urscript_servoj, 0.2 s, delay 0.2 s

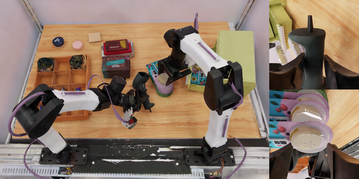R joints 22 111 97 -76 -3 85, 318 -129 125, -3 6 -100, -89 -45 0, 62. L joints -46 93 41 8 33 113, 237 -35 75, 2 -81 -58, -11 58 -81, 35. Camera -187 -27 936, 48 3 -88, 1 -100 -3
servoj([0.3827, 1.9288, 1.6868, -1.3312, -0.0575, 1.4796]) # right
rq_move(77) # right
servoj([-0.8011, 1.6248, 0.7194, 0.1334, 0.5803, 1.9692]) # left
rq_move(153) # left

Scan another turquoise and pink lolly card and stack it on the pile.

servoj([0.3863, 1.9365, 1.6473, -1.2807, 0.0027, 1.5430]) # right
rq_move(110) # right
rq_move(255) # left
